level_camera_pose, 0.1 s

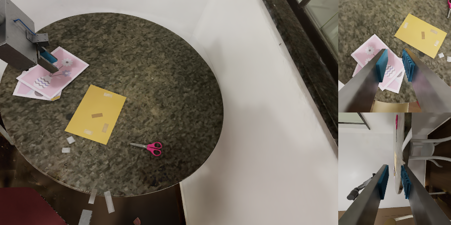R -28 641 52, 12 7 99, 0 100 -7, 22. L -185 546 432, 49 86 16, 31 0 -95, 26. Camera 666, 24 83 50, 96 -28 0
R493660263512507599500600493022 L454637358549586516531500405026

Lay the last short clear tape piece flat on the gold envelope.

R494666264513501599500600498022
